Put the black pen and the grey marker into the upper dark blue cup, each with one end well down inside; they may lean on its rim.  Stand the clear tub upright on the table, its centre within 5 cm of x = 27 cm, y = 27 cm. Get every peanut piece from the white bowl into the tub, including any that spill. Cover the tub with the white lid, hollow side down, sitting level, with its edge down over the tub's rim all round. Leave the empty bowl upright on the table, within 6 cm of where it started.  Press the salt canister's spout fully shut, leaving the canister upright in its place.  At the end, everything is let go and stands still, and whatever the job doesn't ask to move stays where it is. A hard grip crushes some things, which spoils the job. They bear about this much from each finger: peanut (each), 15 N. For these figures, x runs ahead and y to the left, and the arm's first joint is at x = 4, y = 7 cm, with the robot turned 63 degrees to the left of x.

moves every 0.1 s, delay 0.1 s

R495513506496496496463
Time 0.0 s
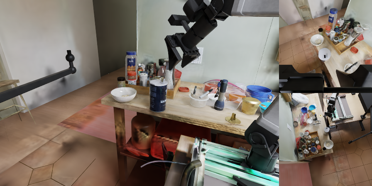C523 R539534401459569560581497558075

R490525513491493492463
R486538519487489489460
R485552519482487485461
R493545507484489488483
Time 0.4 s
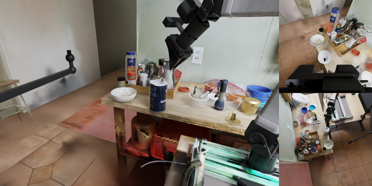C523 R534539409460574554578496563003

R499530497488492492500
R504515490492495495500
R504510491494497496500
R504510492494497496500
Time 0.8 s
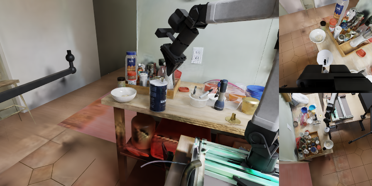C523 R533544410461578549575496567000

R505511492494498496500
R504511493494498497500
R503510496495499498500
R502508498497499498500
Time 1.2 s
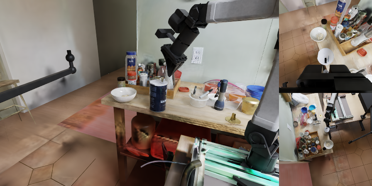C523 R534545408462581545573497568000

R500506500
R500503500
hold
hold
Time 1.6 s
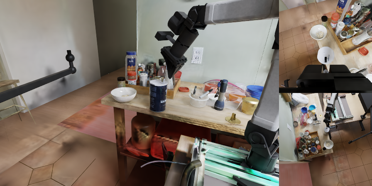C523 R534546408463582543573497569000

hold
R495503505
R490506509
R487507513
R484504516
R483498518503501503500
R482494519504501503500
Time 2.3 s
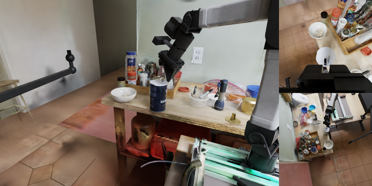C523 R532551410465585540573498569000

R482495518505501504500
R482497517505501503500
R486497513504501503500
R487495511504501503500
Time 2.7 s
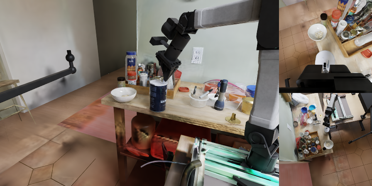C523 R530551413465585540572498569000

R489494510505501503500
R490493508505501503500
R490493508505501503500
R490493508505501503500
R491494508504501503500
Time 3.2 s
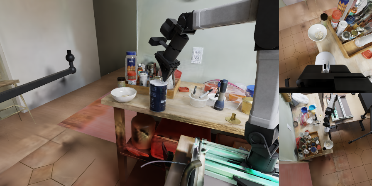C523 R529551414464584541572497569000

R493495508503501503500
R497497506502502502500
R500499503
R502501500
